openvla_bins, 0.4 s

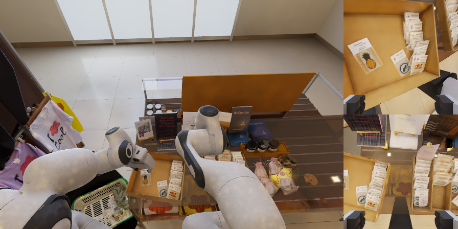R 140 167 862, 1 64 77, 100 -7 4, 78. L -153 286 921, 38 77 52, 85 -7 -52, 78. Camera 1087, -1 -66 -75

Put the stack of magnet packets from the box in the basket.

128 128 128 128 128 128 255 199 163 160 115 194 129 254
